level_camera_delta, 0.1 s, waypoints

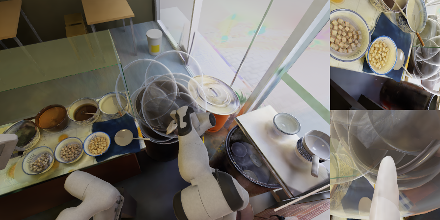R 86 956 545, -60 74 32, 63 68 -39, 12. L -685 806 300, 58 74 34, 57 -67 49, 11. Camera 1219, 1 83 56, 100 -1 0

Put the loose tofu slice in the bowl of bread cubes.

R452496495504505500499 L499500500500500501502
